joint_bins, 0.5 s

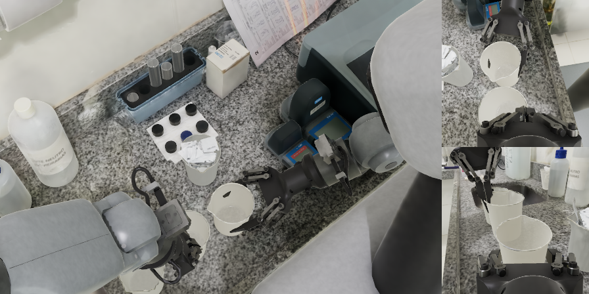R joints 16 14 -100 128 49 10 -1, 295 -17 46, 31 84 -44, 94 -34 0, 72. L joints 100 61 -48 -135 -73 8 11, 260 77 91, 0 -42 -91, -98 15 -8, 4. Camera -8 238 1016, 38 -30 -87, -62 -79 0

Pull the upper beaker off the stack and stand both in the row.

128 128 128 128 128 128 128 172 135 130 128 129 132 127 123 0
